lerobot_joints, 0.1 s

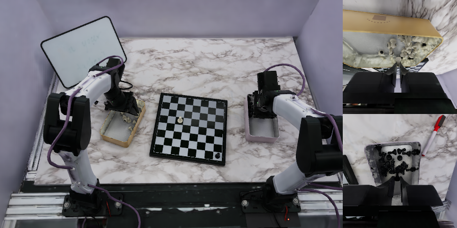R joints 3 91 51 -25 14 7, 325 -324 41, 43 -22 -88, -17 -97 16, 18. L joints -11 108 76 -54 11 -86, 335 175 56, 2 -19 -98, 97 -24 6, 9. Camera -169 45 953, 48 -1 -88, -2 -100 1
{"right_j1.pos": 2.9, "right_j2.pos": 90.7, "right_j3.pos": 51.4, "right_j4.pos": -24.7, "right_j5.pos": 13.6, "right_j6.pos": 7.3, "right_grip.pos": 21, "left_j1.pos": -11.5, "left_j2.pos": 108.2, "left_j3.pos": 76.3, "left_j4.pos": -54.0, "left_j5.pos": 10.8, "left_j6.pos": -86.0, "left_grip.pos": 11}

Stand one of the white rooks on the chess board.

{"right_j1.pos": 2.7, "right_j2.pos": 79.5, "right_j3.pos": 49.8, "right_j4.pos": -25.1, "right_j5.pos": 13.2, "right_j6.pos": 7.4, "right_grip.pos": 0, "left_j1.pos": -10.2, "left_j2.pos": 98.3, "left_j3.pos": 75.5, "left_j4.pos": -54.2, "left_j5.pos": 10.7, "left_j6.pos": -86.7, "left_grip.pos": 0}
